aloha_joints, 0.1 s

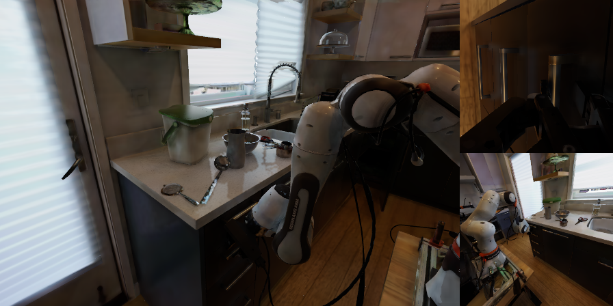R joints 19 50 -2 -126 -1 205 107, 585 179 -219, 47 14 -87, 88 -2 47, 31. Camera 173 661 417, 62 -69 -36, -74 -67 1
[0.329, 0.868, -0.032, -2.198, -0.009, 3.584, 1.868, 0.35]

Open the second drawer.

[0.322, 0.871, -0.027, -2.192, -0.017, 3.562, 1.864, 0.00]
